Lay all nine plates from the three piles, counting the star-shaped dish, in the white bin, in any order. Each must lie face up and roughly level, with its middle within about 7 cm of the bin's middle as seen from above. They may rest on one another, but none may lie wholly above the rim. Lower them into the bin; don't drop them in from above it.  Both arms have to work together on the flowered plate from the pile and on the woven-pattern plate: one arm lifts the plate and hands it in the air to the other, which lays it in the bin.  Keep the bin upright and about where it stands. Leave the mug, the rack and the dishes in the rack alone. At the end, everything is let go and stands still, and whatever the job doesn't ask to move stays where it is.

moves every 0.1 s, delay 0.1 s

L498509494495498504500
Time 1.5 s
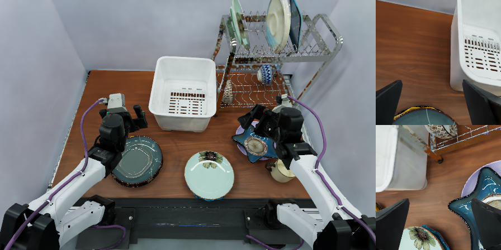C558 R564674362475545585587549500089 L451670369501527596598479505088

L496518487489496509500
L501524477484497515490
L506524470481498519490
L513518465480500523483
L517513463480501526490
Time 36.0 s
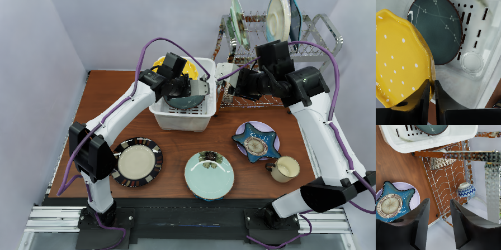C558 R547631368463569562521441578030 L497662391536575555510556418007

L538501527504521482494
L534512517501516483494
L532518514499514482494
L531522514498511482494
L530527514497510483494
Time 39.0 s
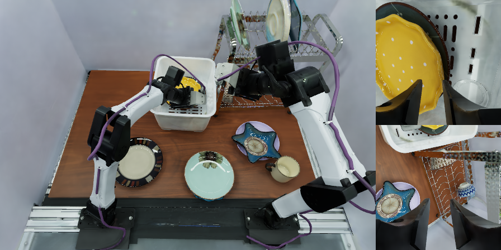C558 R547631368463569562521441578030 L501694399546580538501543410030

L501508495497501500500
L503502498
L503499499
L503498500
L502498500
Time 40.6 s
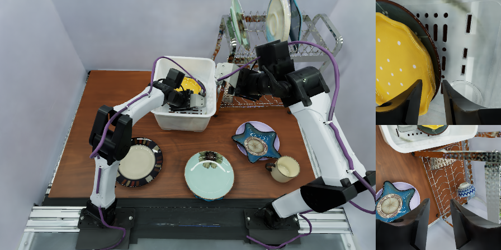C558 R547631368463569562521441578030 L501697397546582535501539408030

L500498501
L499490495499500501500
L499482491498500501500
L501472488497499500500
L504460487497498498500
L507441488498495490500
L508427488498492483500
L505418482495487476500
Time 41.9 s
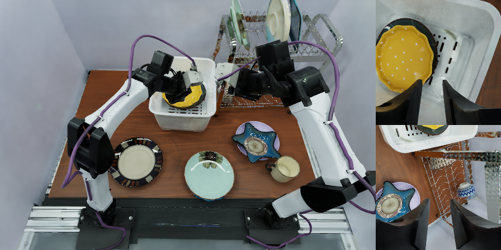C558 R547631368463569562521441578030 L501666386563568537532520408030

L502482438476482473500
L504488435476483473500
L504499434476484473500
L506507432475485474500
L507517438474487475500
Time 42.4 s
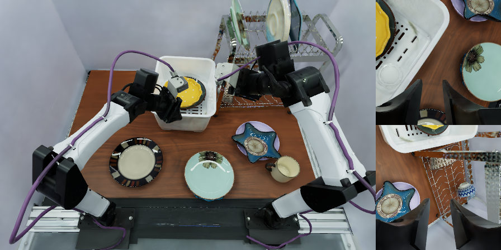C558 R547631368463569562521441578030 L498665361572561533554480418030

L507524445474488476500
L505529455473488477500
L505532461472488479500
L505529470471489480500
L505527477471489481500
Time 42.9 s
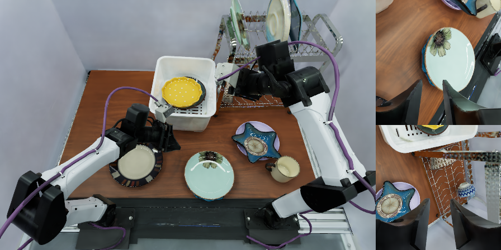C558 R547631368463569562521441578030 L496682338580555524557441443030

L504526484471489483500
L502528487471489486500
L502530490473490490500
L502531491476491493500
L504522494483494495500
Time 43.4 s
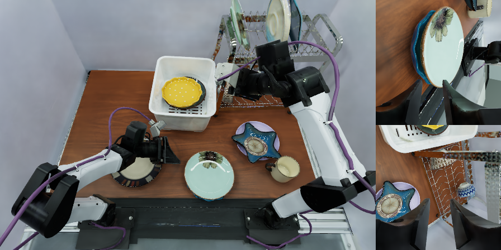C558 R547631368463569562521441578030 L495697329584551516554418479030

L505514497490497496500
L505504501496499497500
L504500502
L503499501
hold
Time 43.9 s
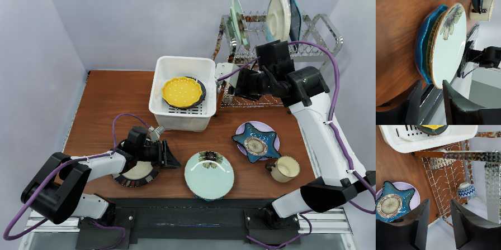C558 R547631368463569562521441578030 L496701328585551513552415493030

hold
hold
hold
hold
hold
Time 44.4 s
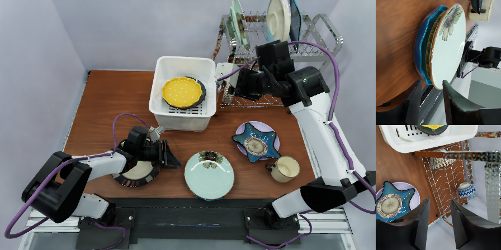C558 R547631368463569562521441578030 L496702328585550513551415493030

hold
hold
L506500505502498499500
L512501511504496498500
L519506509503496498500
L521511507502496500500
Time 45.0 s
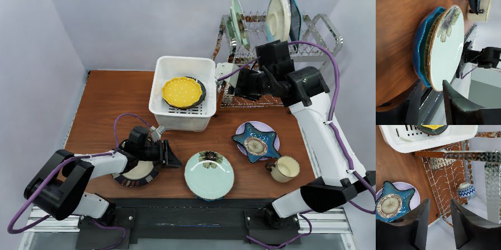C558 R547631368463569562521441578030 L498702329586549513550414491030

L520511504501497501500
L519509502501497501500
L517507501501497501500
L516506500501498501500
L511503503501497501500
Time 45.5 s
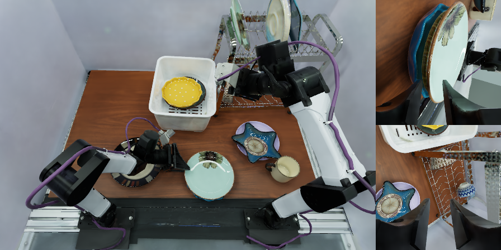C558 R547631368463569562521441578030 L505706326586549511550414492030

L506500506501497501500
L503498509502496501470
L502497509502496500470
L502497509502497500480
L503495507503498500500
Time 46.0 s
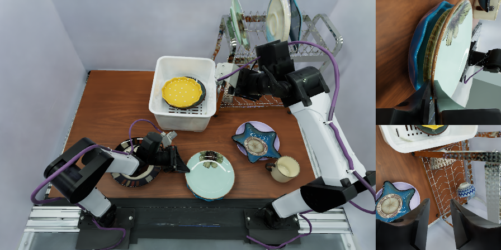C558 R547631368463569562521441578030 L506708325585551511552415493005

L504494507503498499500
L504494507503498499500
L503494506502498499496
L503494506502499499496
L501494503501499501496
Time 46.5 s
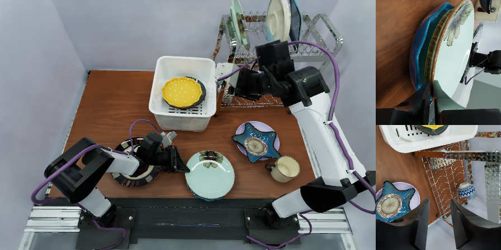C558 R547631368463569562521441578030 L506709326585552512553415493005

L498494500499499503496
L498485499499500504496
L498477498500500503496
L500471499501501502496
L503467499503503500496
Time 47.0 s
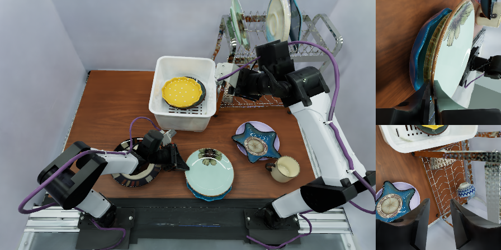C558 R547631368463569562521441578030 L506706327581556515557418496005

L505471497503504498496
L506476496503505497496
L504483495502505497496
L504487495501505497496
L505487496502505496496
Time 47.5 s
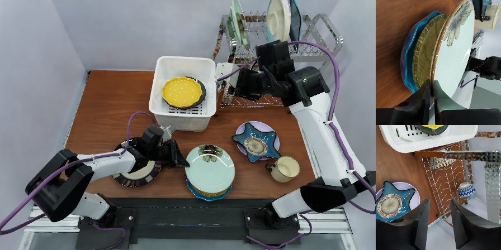C558 R547631368463569562521441578030 L506700328580558516559419495005

L506485497503505495496
L506484498503505495496
L506484498503505495496
L506485498503505495496
L505487497502504495496
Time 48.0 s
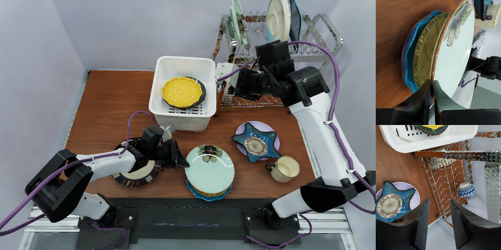C558 R547631368463569562521441578030 L506700328580558516559420495005

L504492495501504496496
L503496496500503497496
L502498497
hold
hold
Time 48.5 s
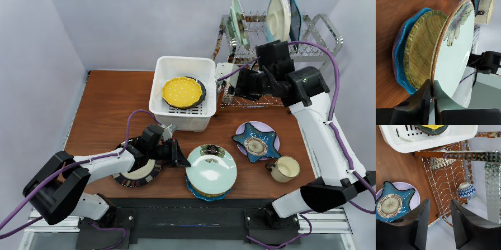C558 R547631368463569562521441578030 L507697327582555513556418492005

hold
hold
L499502500
L499503500
L499503500
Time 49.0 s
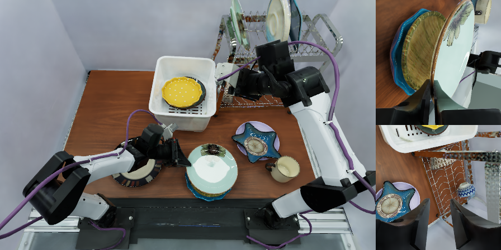C558 R547631368463569562521441578030 L507696327583554514555417491005

L499503500
L498504499
L498503499
L499503499
L499503499
L499503499
L499503499
R500501493501503499500 L497498500496495503496
R500502486502507497500 L496493500492491504496
R494508467503507496500 L497476503492487503496
R485509450505506496500 L500458507493484501496
R481512438506504498500 L503445511496484499496
R482512435508504499500 L505439514498484497496
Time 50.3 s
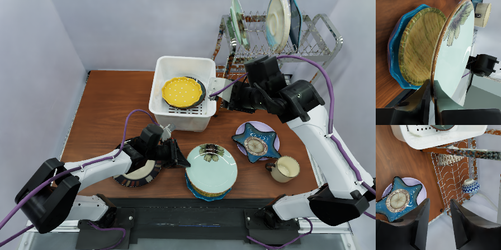C558 R543636356467571562517440578030 L507691326581556517557418499005

R485516437510504501500 L504450513499486497496
R486521439510503501500 L501464510498488498496
R487523443511502503500 L499482508497491500496
R488522447511501505500 L498490507497492502496
R489522450512500508500 L499491508499494501496
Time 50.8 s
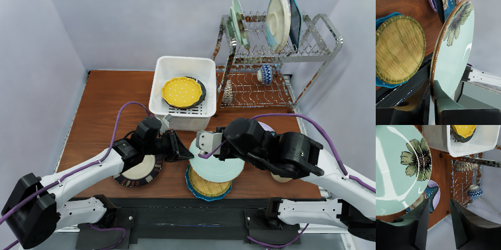C558 R534644327462566565507432573030 L508677327582552524553415505005

R490522452513500509500 L500489509501495500496
R491526453513497509505 L501487510502495499496
R491530454514496509505 L501486510503495499496
R495531464513496508505 L501487509503496499496
R498530472513498507500 L501490507502497499496
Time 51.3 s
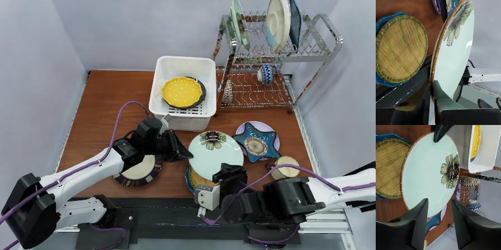C558 R529657303448556564497424564034 L508677328580554526554416508005

R501520486510501506500 L500494503
R502512493508502506500
R501504499506503505500 L499502499
R500500502505504504500 L500502499
R500498504504504503500
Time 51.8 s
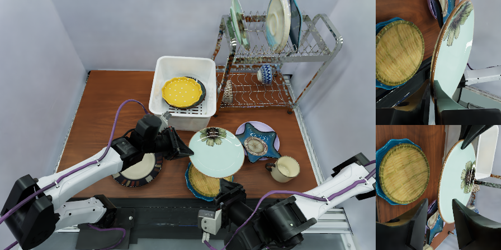C558 R529666297443550565496419558036 L508674330580553528553416508005

R500498504504503502500
R501498503504503501500
R501499503504503501500
R502499503504502500500
R502500502503501499500
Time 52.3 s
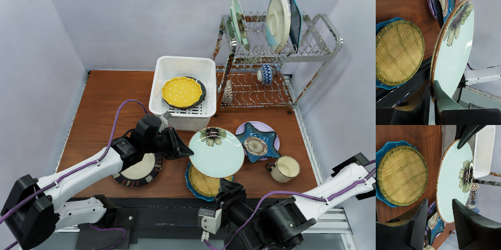C558 R529665297443547567500418557036 L508674330580553528553416508005

R502500501
hold
hold
hold
hold
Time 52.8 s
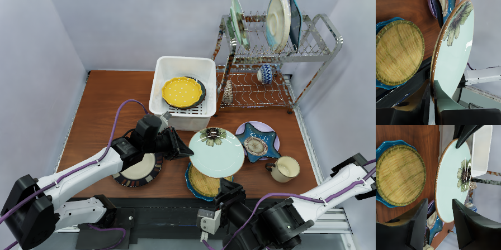C558 R529665297444545569500417555036 L508674329580553528553416508005

hold
hold
hold
hold
hold
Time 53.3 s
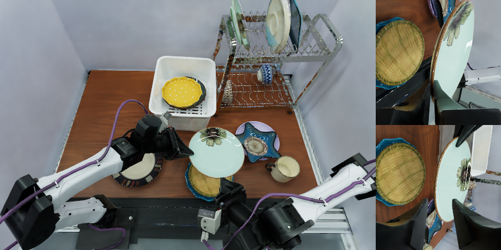C558 R529665297444546569499416555036 L508674329580553528553416508005

R495502500498499502500
R491505501498498503500
R491510505497498504500
R491514508497498504500
R491514510496498503500
R489513509496497503500
R489512509496496503500
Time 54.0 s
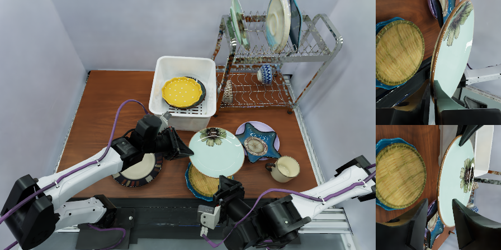C558 R529669301444545570501416555036 L508674329580553528553416508005

R490512510497496502500
R493510509497497502500
R494508508498498502500
R493505503498498502500
R492503500498497502500
